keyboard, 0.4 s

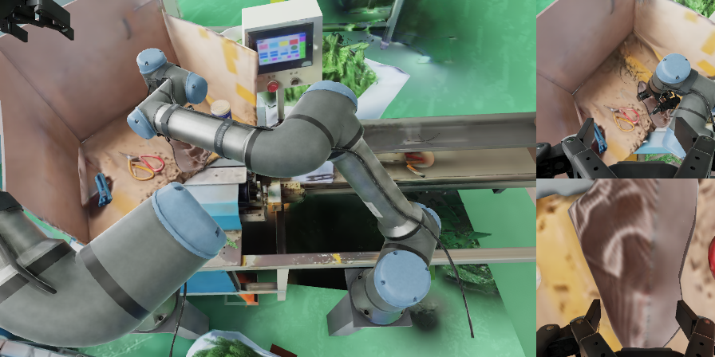R -322 816 697, -1 100 0, -88 -1 -47, 80. L -435 349 554, 2 87 48, 100 -2 1, 87. Camera 860, -2 85 53, 100 2 0

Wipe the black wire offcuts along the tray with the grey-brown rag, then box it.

R> a1 f18 x40
